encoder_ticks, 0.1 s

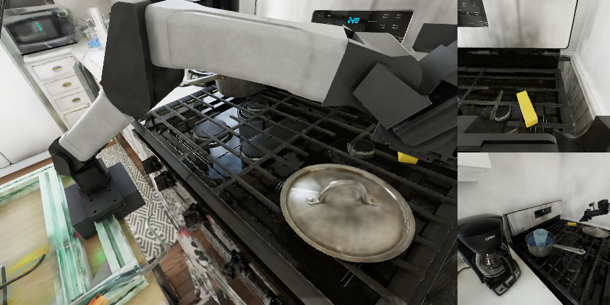R joints -55 148 135 -30 -51 -34, 447 -444 106, 91 6 -42, 6 -100 -1, 56. Camera 54 -497 352, 43 66 -62, 78 -62 -12
1417,3734,3589,1711,1464,1656,56

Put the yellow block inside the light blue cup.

1436,3779,3606,1743,1468,1661,55
